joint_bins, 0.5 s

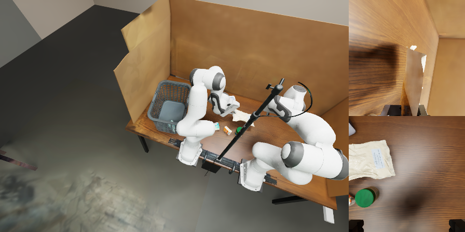R joints 0 -38 1 -158 -1 120 45, 331 -249 343, 0 -3 -100, 2 -100 3, 78. L joints 22 26 -39 -141 -94 138 107, 411 -8 137, 7 -87 -48, 19 -46 87, 6. Camera -515 193 1300, 50 20 -84, 37 -93 0

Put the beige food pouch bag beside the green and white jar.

128 128 128 128 128 128 128 254 125 143 133 134 127 131 138 16
